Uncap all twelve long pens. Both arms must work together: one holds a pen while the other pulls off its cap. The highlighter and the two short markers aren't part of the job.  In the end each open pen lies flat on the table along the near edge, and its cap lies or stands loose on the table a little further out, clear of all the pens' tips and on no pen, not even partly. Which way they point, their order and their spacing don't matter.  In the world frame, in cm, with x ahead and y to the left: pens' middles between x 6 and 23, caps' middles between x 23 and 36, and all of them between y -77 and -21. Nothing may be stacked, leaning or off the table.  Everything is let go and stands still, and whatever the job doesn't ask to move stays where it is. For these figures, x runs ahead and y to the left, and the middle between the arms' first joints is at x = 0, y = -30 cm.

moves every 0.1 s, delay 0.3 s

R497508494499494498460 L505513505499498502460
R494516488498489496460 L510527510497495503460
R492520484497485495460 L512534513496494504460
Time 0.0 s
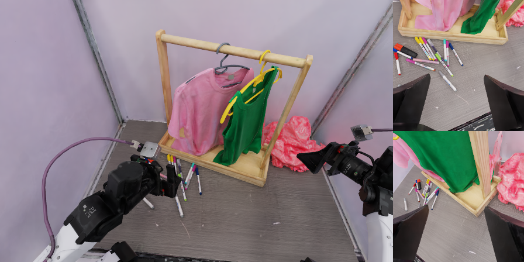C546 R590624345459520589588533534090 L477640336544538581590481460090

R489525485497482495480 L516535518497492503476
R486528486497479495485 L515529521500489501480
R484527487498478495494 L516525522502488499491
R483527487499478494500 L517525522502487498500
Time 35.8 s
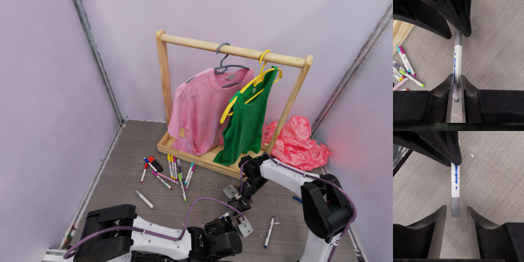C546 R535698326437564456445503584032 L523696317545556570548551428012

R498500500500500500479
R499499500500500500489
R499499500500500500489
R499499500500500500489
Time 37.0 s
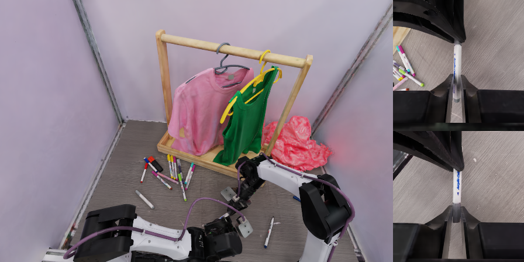C546 R534698325439565455443504582012 L523696317545556569547551428012

R535500509496507503490 L494498493498497497490
R541502502495514504490 L512494496496494493490
R546500496497521504490 L525497498493491492490
R544496496500524505490 L536498498492490491490
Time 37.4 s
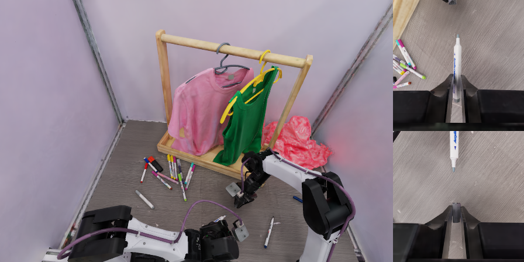C546 R543699333443572461445502584012 L518698314542560568543553427012

R540490502505525506490 L538503498490489491490
R537489507507527506490 L536507497489489492490
R538492506506528506490 L536509497489488492490
R538496505505528506490 L537510496488489491490
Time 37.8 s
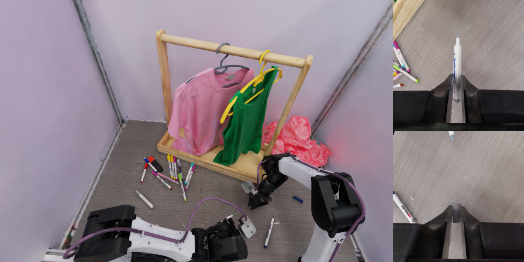C546 R558702333436570468462508592012 L526694313543559568553544428012

R539497505505528506490 L537511495488489490490
R538497506506528505490 L535512495488489490490
R539497506506528505490 L536512495488489490490
R539497505506527504490 L537512495489489490490
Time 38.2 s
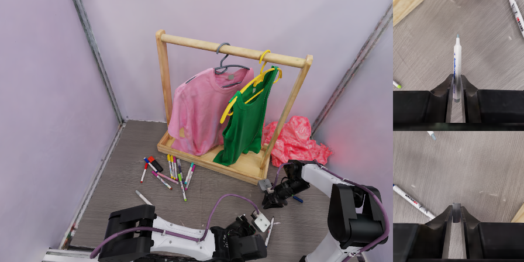C546 R572701333429570490489503599012 L539694312542560568565532431012

R540498506507527504490 L537514496489488490490
R539500505507527503490 L536515495490488490490
R539501505507528503490 L535517497490488490490
R540501506508528503490 L534518496491489489490
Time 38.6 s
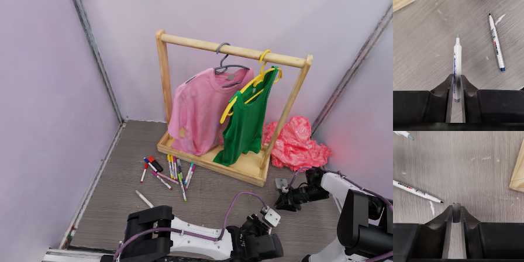C546 R586702334428569512516500599012 L552695311542561567575518436012

R538505507508527502490 L529520497492490490490
R533507507508524502490 L523521497493491492490
R524507507507519501490 L517520497494493494490
R512507506504513503490 L509521498496495498490
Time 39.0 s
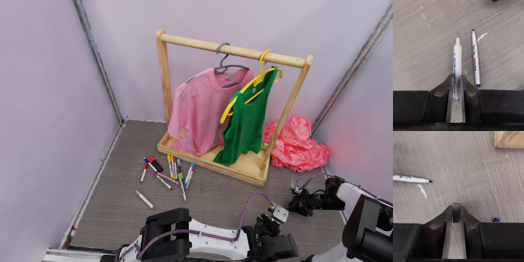C546 R599704334434568533543498590012 L564697310542561567583503445012

R504508504502508504490 L502522498498497501490
R498509501500505506490 L499522498499499503490
R496509499499503506490 L498520499499500503490
R496507499500503506490 L497518499500500504490
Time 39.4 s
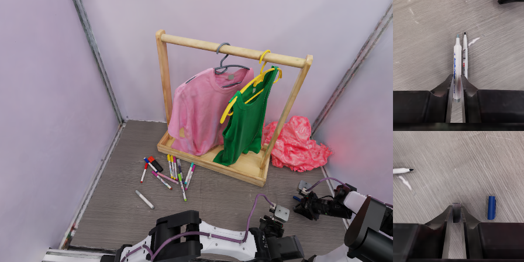C546 R607708334441568544557496582012 L569702310542561567587495451012

R497504500501503505490 L496517500500500504490
R499502502502503504490 L495519499500500504490
R499502503501503504490 L494521499500500505490
R500502503501503504490 L493521500500500505490
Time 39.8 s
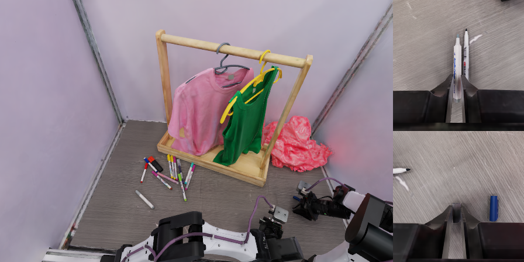C546 R607710334440567544558499581012 L568704309540562567587496451012

R500501503502503504490 L493520500500500505490
R500499504503502503490 L493518500500500505490
R501498504503502503490 L494516500500500504490
R501498504503502503490 L494515500500500504490
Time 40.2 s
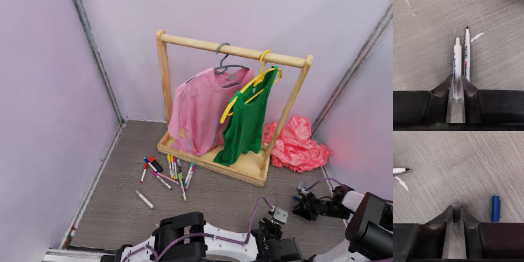C546 R607712334440567543559501581012 L568706309540563567587497452012

R501498504503502503490 L494515500500500504490
R501498504503502502490 L494515500500500504490
R501498503 L494514500500500504490
R500499502 L495510500
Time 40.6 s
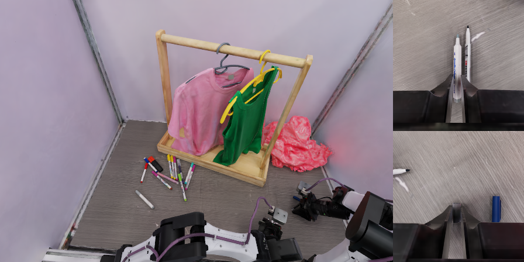C546 R606712334439566543559502580012 L568707309539563567587497452012

L496506500
L496503500
R498500499 L496502500
R498500498 L497502500
